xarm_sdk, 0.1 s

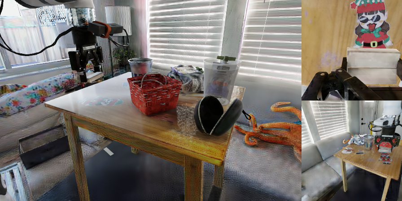R 359 155 80, 1 -1 -100, -88 -47 0, 75. Camera 106 -439 248, 61 69 -39, 74 -67 -2
arm.set_servo_cartesian([359.4, 155.1, 79.8, -179.7, -0.7, -61.7])
arm.set_gripper_position(728)

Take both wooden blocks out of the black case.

arm.set_servo_cartesian([348.7, 187.7, 59.6, -179.9, 0.4, -61.2])
arm.set_gripper_position(344)
